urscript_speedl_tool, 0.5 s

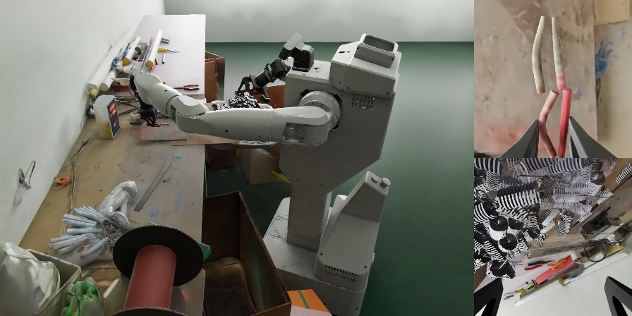R 40 861 1815, -69 68 26, -65 -42 -63, 90. L -387 951 1676, 17 98 1, -7 2 -100, 26. Camera 1021, 0 56 83, 100 0 0

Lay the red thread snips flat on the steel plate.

speedl(in_tool([-0.048, -0.001, 0.022, 0.25, 0.34, 0.35]), a=5) # right
rq_move(2) # right
speedl(in_tool([-0.012, 0.009, 0.058, 0.00, 0.01, 0.00]), a=5) # left
rq_move(230) # left
